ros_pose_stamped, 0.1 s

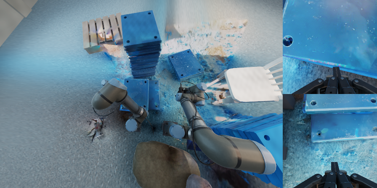R 377 -251 385, -2 37 -93, 100 4 0, 1. L 437 491 236, 10 -31 -95, -97 -24 -2, 0. Camera 75 74 1317, 29 9 -95, 12 -99 -6
right_pose: {position: {x: 0.3769, y: -0.2509, z: 0.3854}, orientation: {x: -0.681, y: -0.707, z: -0.131, w: 0.138}}
right_gripper: {position: 0.0006}
left_pose: {position: {x: 0.4371, y: 0.4915, z: 0.2360}, orientation: {x: 0.777, y: -0.608, z: 0.136, w: 0.094}}
left_gripper: {position: 0.0004}

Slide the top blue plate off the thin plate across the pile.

right_pose: {position: {x: 0.3773, y: -0.2509, z: 0.3864}, orientation: {x: -0.681, y: -0.707, z: -0.131, w: 0.138}}
right_gripper: {position: 0.0000}
left_pose: {position: {x: 0.4403, y: 0.4989, z: 0.2202}, orientation: {x: 0.765, y: -0.623, z: 0.131, w: 0.099}}
left_gripper: {position: 0.0003}
